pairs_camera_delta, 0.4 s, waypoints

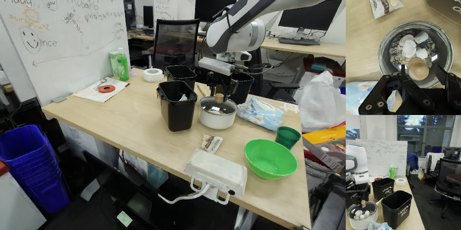R 202 -79 779, -3 83 56, -69 -42 59, 63. Camera 484, 2 -83 -56

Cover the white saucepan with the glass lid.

position x=+2 y=-32 z=-24 rotation rx=+0.0 ry=+0.1 rz=+0.1 grip=-1
